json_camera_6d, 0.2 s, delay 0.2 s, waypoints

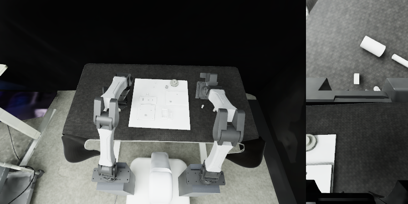R 310 -31 1064, 5 -9 99, 100 9 -4, 50. L -198 26 1060, -45 56 69, -25 -82 51, 35. Camera 969, -1 -52 -85
{"right": {"position": [0.310, -0.031, 1.064], "rotation": [0.083, -0.992, -0.098, 0.995, 0.087, -0.041], "gripper": 0.050}, "left": {"position": [-0.198, 0.026, 1.060], "rotation": [-0.858, -0.055, -0.510, -0.249, -0.825, 0.508], "gripper": 0.035}}

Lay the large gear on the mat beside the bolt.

{"right": {"position": [0.267, -0.069, 1.082], "rotation": [0.078, -0.988, -0.135, 0.996, 0.084, -0.043], "gripper": 0.051}, "left": {"position": [-0.198, 0.026, 1.060], "rotation": [-0.860, -0.058, -0.507, -0.242, -0.829, 0.505], "gripper": 0.034}}
